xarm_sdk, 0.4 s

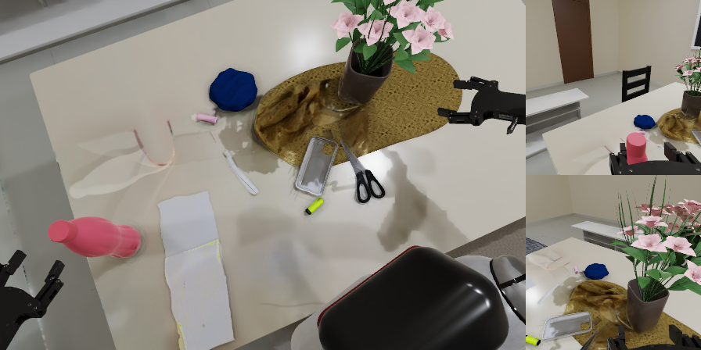R 239 -422 238, 76 30 -58, 39 -92 3, 64. L 379 342 327, 61 -70 -37, -75 -66 0, 58. Camera 192 62 873, 20 -14 -97, -57 -82 0
right.set_servo_cartesian([239.1, -421.6, 238.0, 177.1, -54.5, 25.3])
right.set_gripper_position(850)
left.set_servo_cartesian([379.3, 342.4, 327.4, 179.4, -68.1, -47.9])
left.set_gripper_position(764)

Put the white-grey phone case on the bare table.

left.set_servo_cartesian([370.7, 352.9, 335.6, 179.8, -68.1, -48.2])
left.set_gripper_position(770)
